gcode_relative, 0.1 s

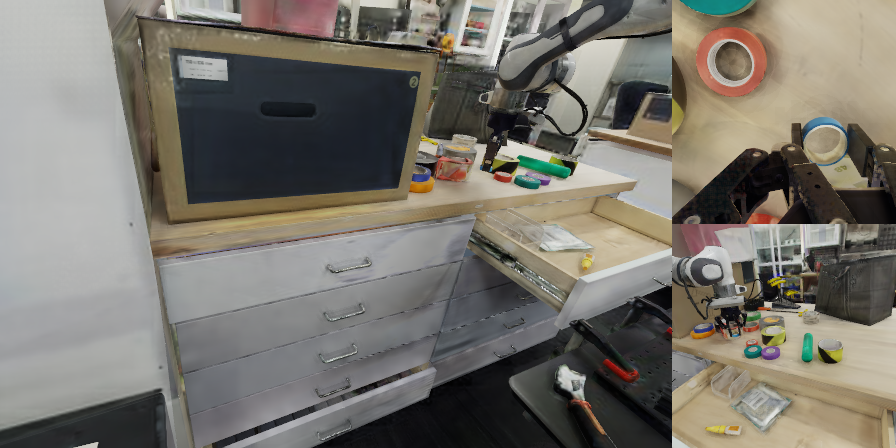R 678 -142 49, -1 -1 -100, -56 83 0, 34. Camera 33 705 311, 78 -42 -47, -43 -90 10

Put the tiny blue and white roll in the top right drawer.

G91 G1 X0.0 Y0.0 Z0.0 A0.0 B0.0 C0.0 S0.4
